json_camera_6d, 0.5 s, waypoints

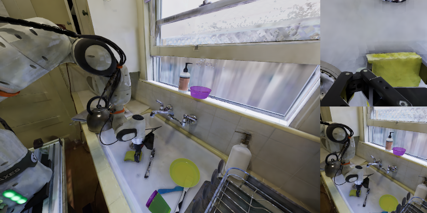R -155 369 745, -8 90 43, -4 43 -90, 69. Camera 499, 1 -89 -46
{"arm": {"position": [-0.155, 0.369, 0.745], "rotation": [0.996, 0.085, -0.001, -0.038, 0.431, -0.902], "gripper": 0.069}}

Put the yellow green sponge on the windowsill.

{"arm": {"position": [-0.177, 0.203, 0.741], "rotation": [0.830, 0.177, -0.529, -0.557, 0.232, -0.797], "gripper": 0.029}}
